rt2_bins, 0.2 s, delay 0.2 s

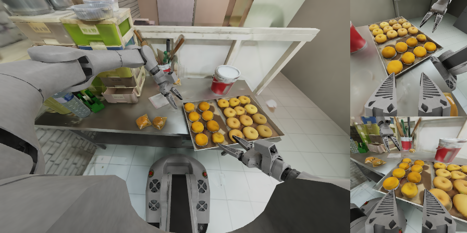R 263 -268 83, 72 37 -59, 46 -89 0, 97. L 527 7 115, -22 -55 -81, -93 38 0, 87. Base. Head 0 55. Camera 48 25 612, 59 1 -81, 1 -100 0

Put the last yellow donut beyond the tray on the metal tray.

1 128 128 128 128 128 128 47 128 128 128 128 128 128 69 128 128 128 128 128
